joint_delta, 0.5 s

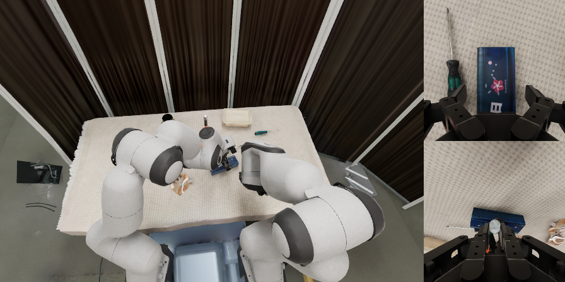R joints 12 -25 0 -175 106 168 13, 331 -207 140, 48 31 -82, -54 84 1, 15. L joints -28 26 -13 -130 -23 170 11, 447 -135 50, 9 -29 -95, -95 -30 0, 82. Camera -172 -26 1158, 57 -3 -82, -7 -100 -1

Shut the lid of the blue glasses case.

R499509500505499500500485 L501492500493499498503501
